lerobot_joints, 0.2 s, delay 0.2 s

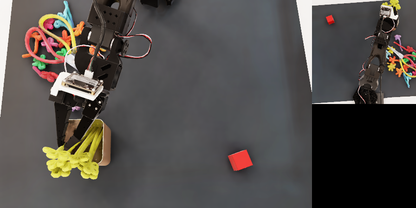R joints 19 15 1 2 100, 349 -107 149, 91 -29 -30, -27 -96 11, 3. Camera 385 14 561, -24 -1 -97, -4 100 0
{"j1.pos": 18.6, "j2.pos": 15.3, "j3.pos": 1.3, "j4.pos": 1.7, "j5.pos": 99.7, "grip.pos": 3}

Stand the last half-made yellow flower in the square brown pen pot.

{"j1.pos": 19.0, "j2.pos": 18.3, "j3.pos": 7.7, "j4.pos": -6.8, "j5.pos": 99.8, "grip.pos": 1}
